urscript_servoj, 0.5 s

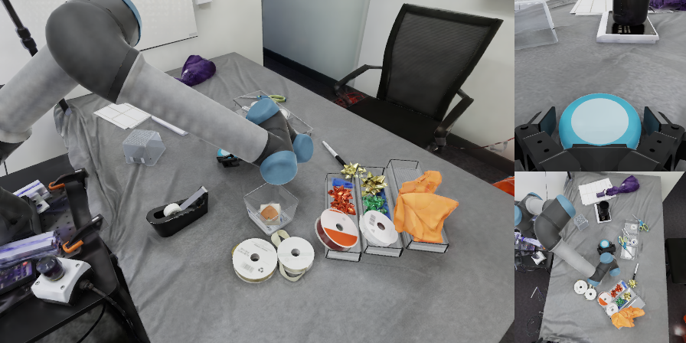R joints -211 -31 69 -68 -55 -161, 612 -47 15, -31 85 -42, 94 34 -1, 85. Camera 286 -715 599, 40 62 -68, 82 -57 -4
servoj([-3.6835, -0.5466, 1.2059, -1.1949, -0.9626, -2.8078])
rq_move(0)

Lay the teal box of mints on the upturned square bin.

servoj([-3.6832, -0.5512, 1.2087, -1.1958, -0.9620, -2.8074])
rq_move(120)
